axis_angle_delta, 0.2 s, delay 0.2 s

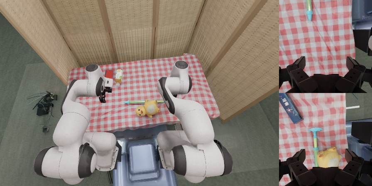R 343 -260 289, 1 -1 -100, -100 2 -1, 81. L 333 231 280, -3 0 -100, -100 3 3, 85. Camera -167 -38 1245, 48 1 -88, -1 -100 -2

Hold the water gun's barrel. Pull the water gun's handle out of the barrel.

right position: 1.8 0.3 -6.5; rotation: 0.36 0.51 0.78 0.7; gripper: 4.5
left position: 1.7 -4.3 -5.4; rotation: -0.36 -0.07 0.93 1.2; gripper: 4.5
